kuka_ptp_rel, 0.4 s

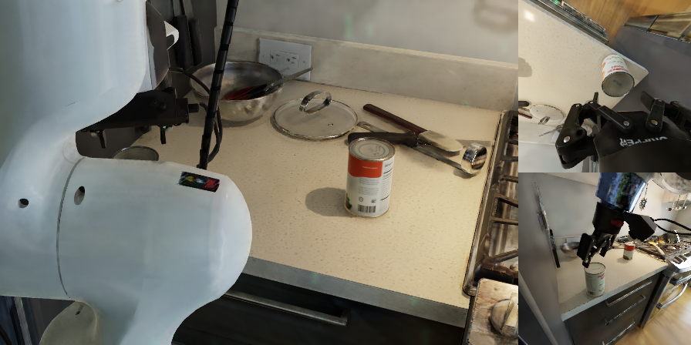R joints 15 6 11 -148 -10 175 7, 474 245 139, 31 16 -94, -46 89 0, 88. Camera -367 -284 698, 79 30 -53, 35 -94 0

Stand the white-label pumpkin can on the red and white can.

PTP_REL {A1 6.71, A2 6.03, A3 -7.41, A4 1.07, A5 -2.94, A6 5.20, A7 2.86}
